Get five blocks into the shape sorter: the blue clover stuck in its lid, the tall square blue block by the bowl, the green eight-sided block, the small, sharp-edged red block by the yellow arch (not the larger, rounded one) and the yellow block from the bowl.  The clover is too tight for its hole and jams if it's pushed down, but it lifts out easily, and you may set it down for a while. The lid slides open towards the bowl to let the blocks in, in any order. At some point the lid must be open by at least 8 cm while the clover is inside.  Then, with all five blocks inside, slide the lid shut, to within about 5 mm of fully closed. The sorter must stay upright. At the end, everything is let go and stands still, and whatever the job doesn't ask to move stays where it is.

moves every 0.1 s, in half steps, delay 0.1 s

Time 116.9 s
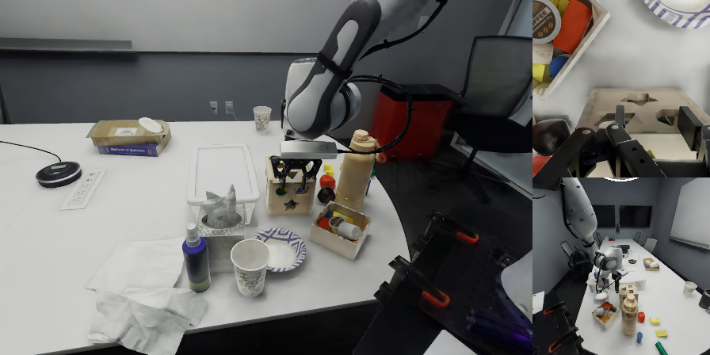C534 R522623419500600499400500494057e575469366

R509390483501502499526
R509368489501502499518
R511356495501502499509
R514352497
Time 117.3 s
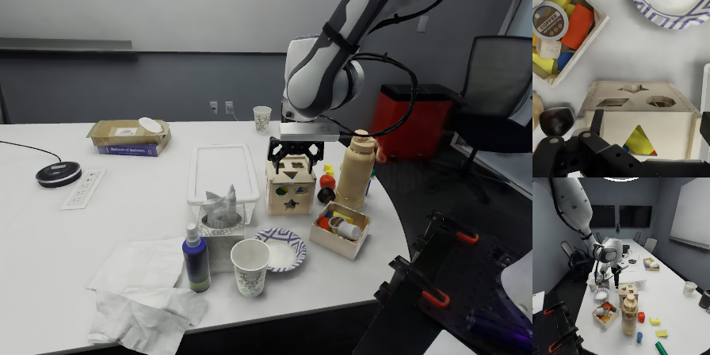C534 R521609419500600499400500493087e579462361

R516396493
R517440492
R519480491
R517504492
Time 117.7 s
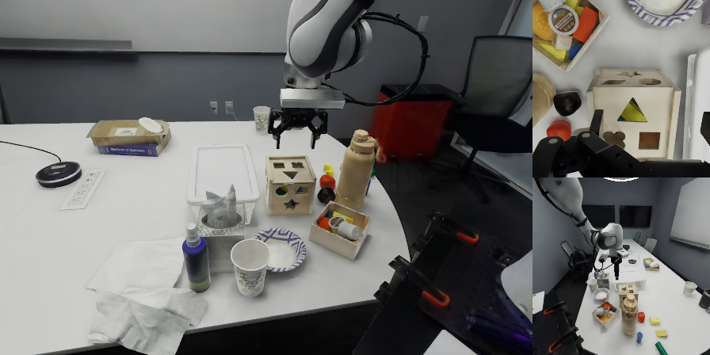C534 R521592419500600499400500493088e585454354

R514510495
R511508497
R507504499
hold
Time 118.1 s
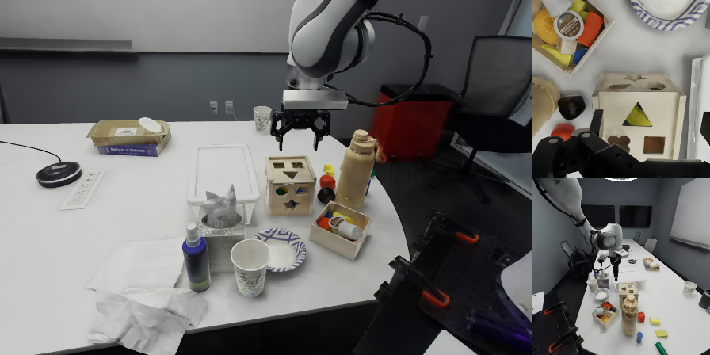C534 R522593418501600499400501494088e586453354

hold
R496498501
R497498500
hold
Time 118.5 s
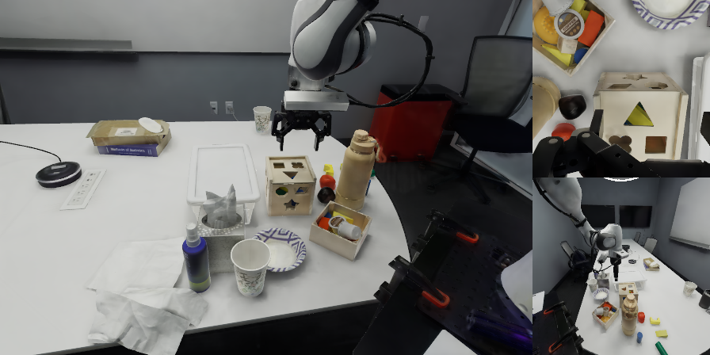C534 R523593418500600499400500494088e586453354

hold
hold
hold
hold
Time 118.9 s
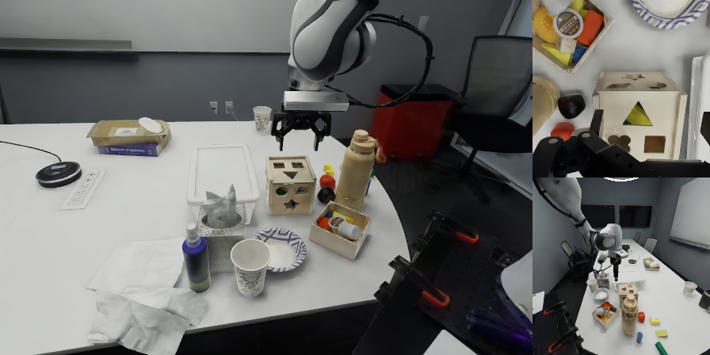C534 R522593418500600500400500494088e586453354

hold
hold
hold
hold
